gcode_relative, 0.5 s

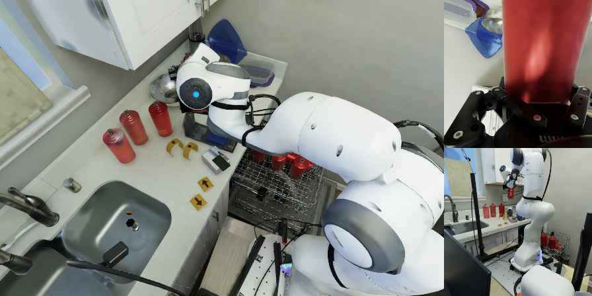R 644 -349 411, 54 -73 -42, 78 62 -8, 85. Camera 249 197 878, 25 -50 -83, -89 -45 0

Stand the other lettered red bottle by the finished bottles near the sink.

G91 G1 X33.8 Y48.1 Z-17.0 A-5.2 B-5.2 C-4.2 S60.1
